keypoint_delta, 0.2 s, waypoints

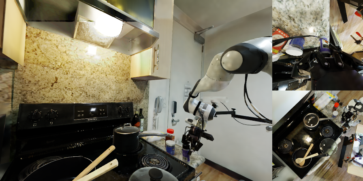R 341 366 699, -51 83 -22, 36 -2 -93, 44. Camera 373, 0 -1 100, 100 -5 0

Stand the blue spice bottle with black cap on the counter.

R500509506509495467480499542
